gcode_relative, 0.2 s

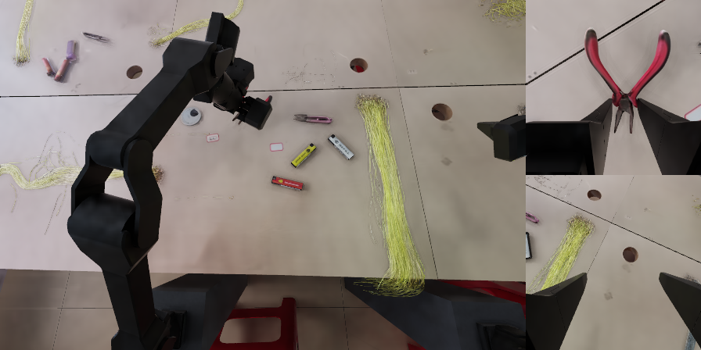R 416 -317 170, 59 9 -80, 37 -92 16, 86. L 519 199 49, 26 -15 -95, -50 -86 -1, 25. Camera 200 106 531, 28 6 -96, 2 -100 -6

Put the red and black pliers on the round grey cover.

T2 G91 G1 X-0.7 Y7.4 Z3.2 A0.1 B0.2 C0.8 S0.0
